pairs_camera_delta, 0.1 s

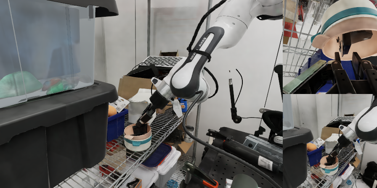R -8 128 756, -61 74 28, -16 23 -96, 26. Camera 453, 0 -95 -30

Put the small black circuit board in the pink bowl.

position x=+20 y=-54 z=-21 rotation rx=-0.5 ry=+7.6 rz=-2.0 grip=+15
